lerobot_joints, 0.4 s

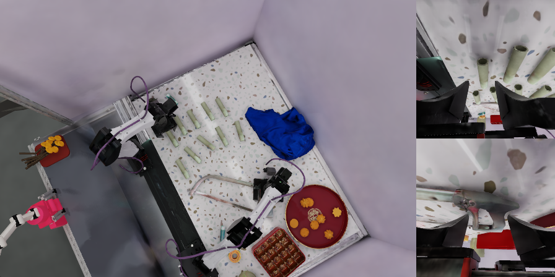R joints 16 143 122 -76 5 -37, 417 -226 12, -9 -12 -99, 80 -60 -1, 88. L joints 12 76 45 -60 0 -77, 188 308 57, -2 0 -100, 100 -2 -2, 58. Camera 219 -13 1434, 9 13 -99, 84 -54 0
{"right_j1.pos": 15.7, "right_j2.pos": 142.7, "right_j3.pos": 121.7, "right_j4.pos": -75.9, "right_j5.pos": 5.2, "right_j6.pos": -37.1, "right_grip.pos": 99, "left_j1.pos": 12.1, "left_j2.pos": 75.6, "left_j3.pos": 44.5, "left_j4.pos": -59.7, "left_j5.pos": -0.3, "left_j6.pos": -76.9, "left_grip.pos": 65}

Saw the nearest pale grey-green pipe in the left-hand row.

{"right_j1.pos": 15.7, "right_j2.pos": 142.8, "right_j3.pos": 121.4, "right_j4.pos": -75.5, "right_j5.pos": 5.3, "right_j6.pos": -37.1, "right_grip.pos": 53, "left_j1.pos": 11.8, "left_j2.pos": 76.5, "left_j3.pos": 42.4, "left_j4.pos": -55.3, "left_j5.pos": -0.1, "left_j6.pos": -78.4, "left_grip.pos": 65}
